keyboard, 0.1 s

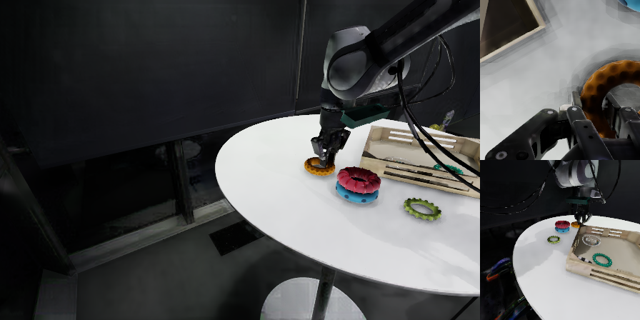R 251 342 612, 1 100 0, -87 1 -50, 29. Camera 360, -2 47 88, 100 4 0

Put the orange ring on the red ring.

> r1 x28
